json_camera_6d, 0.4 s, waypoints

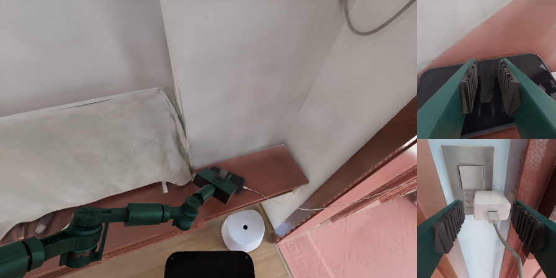R 819 -48 537, -23 -70 68, 97 -18 14, 53. L 79 162 877, 43 -13 89, 83 45 -34, 23. Base. Camera 832, -1 -61 -79
{"right": {"position": [0.819, -0.048, 0.537], "rotation": [-0.030, -0.692, -0.721, 0.974, -0.184, 0.136], "gripper": 0.053}, "left": {"position": [0.079, 0.162, 0.877], "rotation": [0.360, -0.883, -0.301, 0.826, 0.452, -0.338], "gripper": 0.023}, "base": [0.000, 0.000, 0.000]}

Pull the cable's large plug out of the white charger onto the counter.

{"right": {"position": [0.825, -0.050, 0.537], "rotation": [-0.022, -0.635, -0.772, 0.958, -0.234, 0.166], "gripper": 0.053}, "left": {"position": [0.078, 0.163, 0.878], "rotation": [0.357, -0.888, -0.289, 0.832, 0.443, -0.335], "gripper": 0.021}, "base": [0.000, 0.000, 0.001]}
